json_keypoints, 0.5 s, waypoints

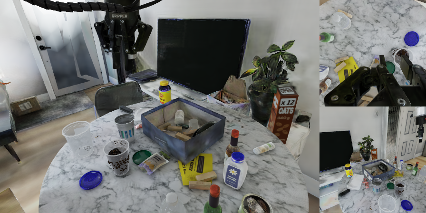R 428 -76 469, -20 0 -98, -26 97 5, 30. Camera 157 -415 579, 67 58 -47, 63 -78 -7
{"arm": {"points": [451.3, -76.0, 586.3, 434.0, -100.0, 467.4, 421.3, -51.9, 469.9]}}

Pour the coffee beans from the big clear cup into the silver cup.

{"arm": {"points": [442.3, -3.2, 554.7, 426.2, -36.0, 437.8, 410.0, 11.0, 437.4]}}
